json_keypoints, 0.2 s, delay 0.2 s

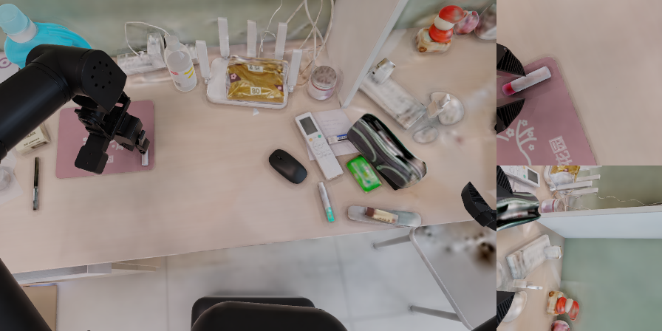R 368 -451 214, 91 33 -26, 34 -94 -1, 94. L 482 307 52, 0 1 -100, 29 96 1, 25. Camera 167 11 849, 32 1 -95, 1 -100 -1
{"right": {"points": [259.6, -491.2, 244.8, 348.7, -397.4, 214.1, 388.0, -504.9, 213.1]}, "left": {"points": [481.9, 305.9, 171.8, 489.0, 328.2, 52.0, 475.9, 285.3, 51.6]}}

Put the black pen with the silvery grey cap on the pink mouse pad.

{"left": {"points": [481.5, 299.7, 172.4, 489.8, 321.1, 52.5, 472.2, 279.6, 52.3]}}
